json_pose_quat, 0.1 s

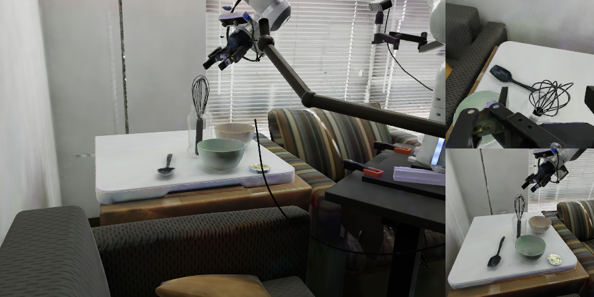R 705 77 293, 20 81 -56, 96 -27 -5, 88. Camera -153 1066 405, 61 -74 -28, -77 -63 1
{"arm": {"position": [0.705, 0.077, 0.293], "rotation": [0.301, -0.709, -0.524, -0.362], "gripper": 0.088}}

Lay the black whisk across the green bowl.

{"arm": {"position": [0.705, 0.034, 0.266], "rotation": [0.325, -0.729, -0.450, -0.402]}}
